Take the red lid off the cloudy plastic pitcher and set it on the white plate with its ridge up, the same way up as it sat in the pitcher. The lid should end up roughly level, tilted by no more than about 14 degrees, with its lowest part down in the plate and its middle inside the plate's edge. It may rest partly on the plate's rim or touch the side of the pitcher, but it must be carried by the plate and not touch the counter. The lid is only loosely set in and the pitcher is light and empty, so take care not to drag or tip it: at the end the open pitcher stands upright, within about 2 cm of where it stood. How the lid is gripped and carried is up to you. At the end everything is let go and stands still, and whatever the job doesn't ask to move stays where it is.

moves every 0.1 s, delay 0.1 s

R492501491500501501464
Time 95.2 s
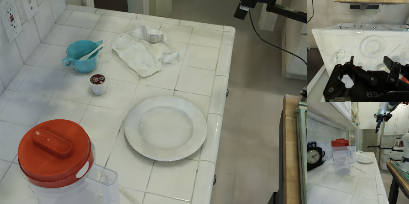C548 R543604408482598507477502403088e665554358

R484501483501502503464
R474502472501504505466
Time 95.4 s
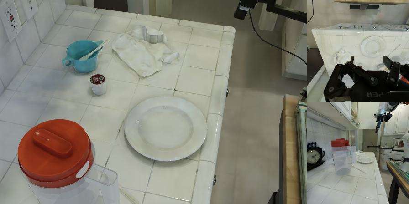C548 R542604408482598507477503403081e665553358

R466502464501505506475
R463503461500505507484
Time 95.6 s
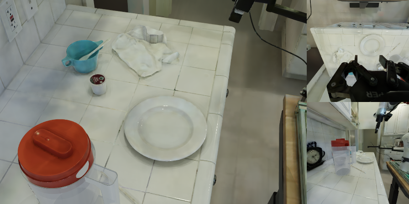C548 R540604406481598508476503403068e664553357

R470502470500504506493
R470502470500504506500
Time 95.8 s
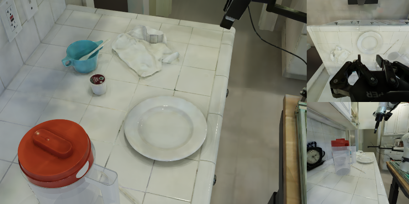C548 R534604399478597510474504404051e663553357

R469502469500505506500
R465502465500505507500
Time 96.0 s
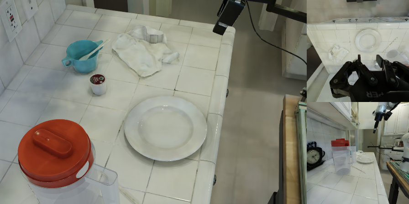C548 R532604396477597510473504404051e663552357

R471502471499504506500
R470502470499504506500
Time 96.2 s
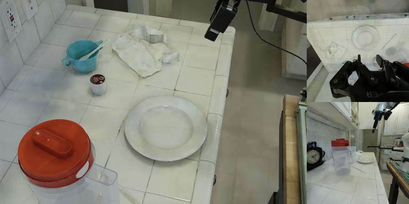C548 R526605390474596512470504405051e661551357

R468502469499505506500
R464502464500505507500
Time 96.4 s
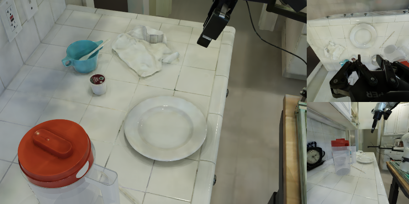C548 R522605387472595513469503405051e659550356

R471501470500504505500
R469501469500504505500
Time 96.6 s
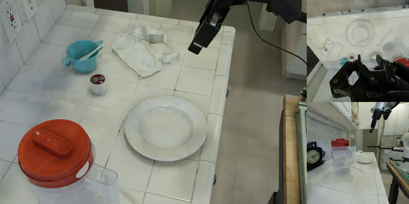C548 R519605383470594514467503406051e658550356

R467499469499504506500
R462498464499505507500
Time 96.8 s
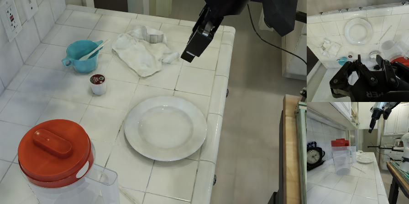C548 R515606378468593516465504406051e656549355

R468498470499504505500
R467498470500504505500
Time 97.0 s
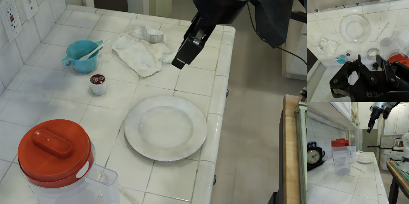C548 R510607373465592517463503407051e654548355

R465498470500505505500
R461498468501505506500
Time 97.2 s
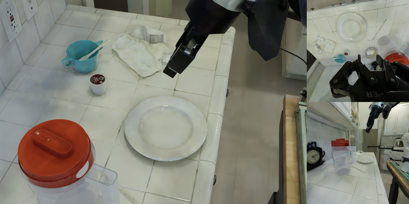C548 R508607370464592517462503407051e652547355

R467498476501504505500
R465498476501505505500
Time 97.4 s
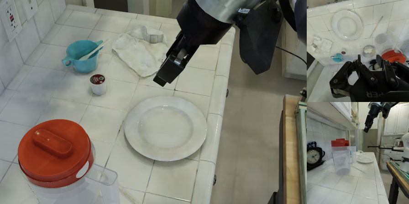C548 R502607363461590518460501408051e648545354

R463497477502505505500
R459497473503506506500
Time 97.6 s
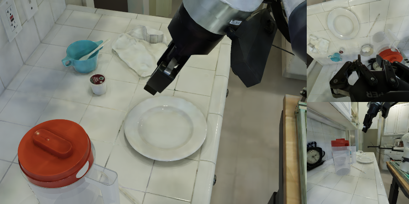C548 R499608359460590519459500409051e645544353

R465497479503504505500
R463498477503504505500
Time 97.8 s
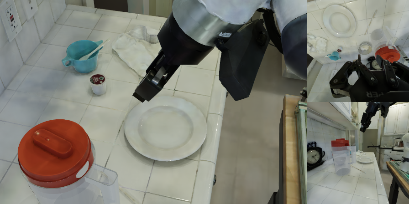C548 R494608355458588521457500410051e641543352

R461497477502505505500
R457497473503505506500
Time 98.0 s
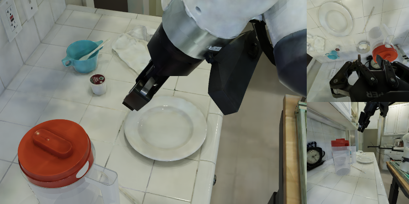C548 R491608352457588522456501410051e638543351

R464497478502504505500
R462498477502504505500
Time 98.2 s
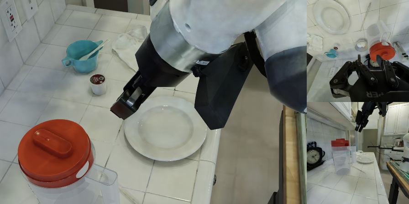C548 R486609347455586525453501412051e633542350

R459498477502504506500
R456498475502505506500
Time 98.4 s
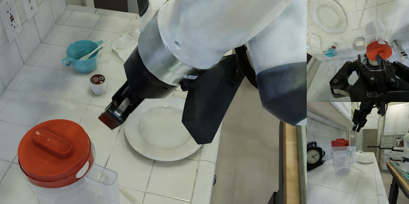C548 R482609344454585527452501412051e628541350

R461499477501504505500
R463499482500503504500
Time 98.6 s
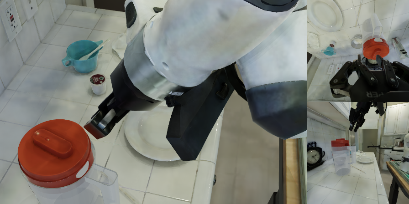C548 R478609341452583529450502413051e625541350

R466498487499502503500
R469498491
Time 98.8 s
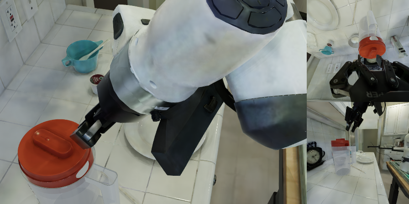C548 R473610338451582530449501414051e620540350

R473498492
R477498494
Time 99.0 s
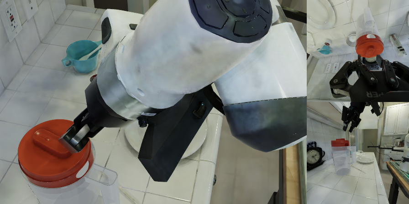C548 R470610336450581530449500414051e615540352

R481497495
R484497496
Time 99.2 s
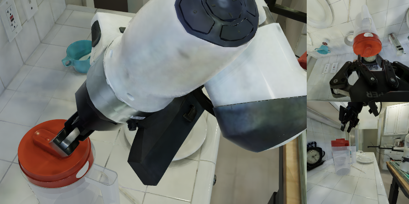C548 R466611335450581529449499414051e611540354

R486496497
R487496497
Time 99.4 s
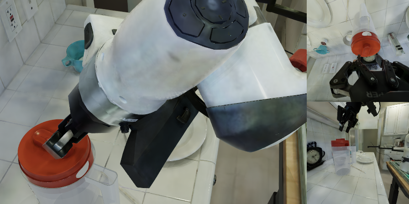C548 R464611334449581529449499414051e608540356

R487496498501502500500
R490496499
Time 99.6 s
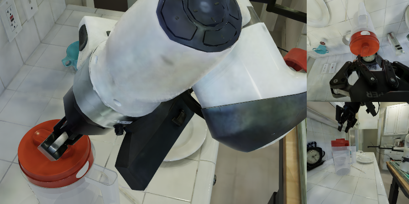C548 R463611334449581529449499414051e606540357

R492496500
R495496501
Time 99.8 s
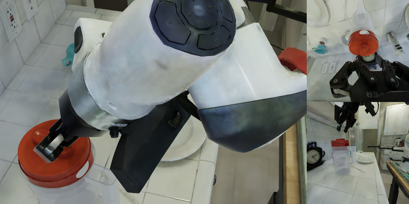C548 R462611333449581529449499414051e605540358

R496495502
R497495502
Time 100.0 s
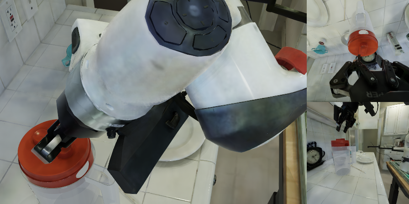C548 R461612333450582529449499414051e603540358

R498495503
R498496502
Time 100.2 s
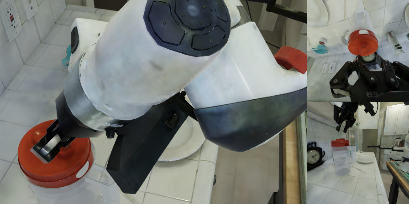C548 R461611333450581529449499414051e603540359

R499497502
R499499501
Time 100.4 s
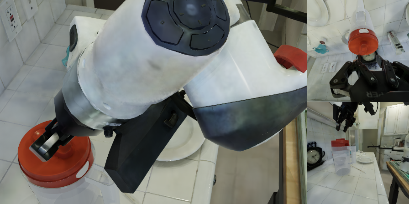C548 R461611333450581530448499415051e603540359

hold
hold
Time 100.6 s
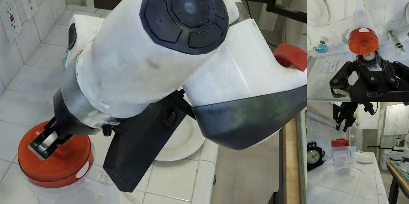C548 R460610333450581530448500415051e603540359

hold
hold
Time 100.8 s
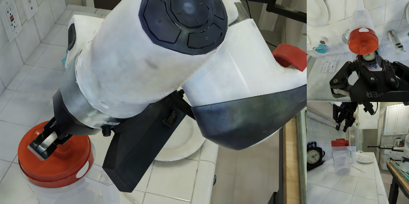C548 R460610333450581530448500415051e603540359

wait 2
R498503504
R495506507
R490514513500499500500
R486522516500498500500
